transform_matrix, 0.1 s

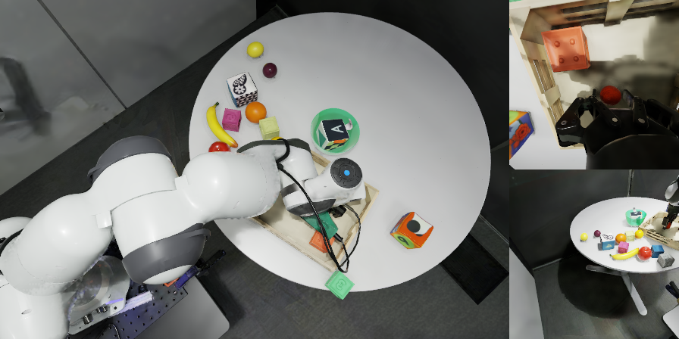R 620 -209 23, 0 1 -100, -19 98 1, 65. Camera 340 -255 1063, 18 24 -95, 78 -63 -1
matrix: -0.982 -0.190 0.002 0.620 -0.190 0.982 0.006 -0.209 -0.003 0.005 -1.000 0.023; gripper: 0.065

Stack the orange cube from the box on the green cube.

matrix: -0.981 -0.194 0.002 0.609 -0.194 0.981 0.006 -0.211 -0.003 0.005 -1.000 0.047; gripper: 0.064
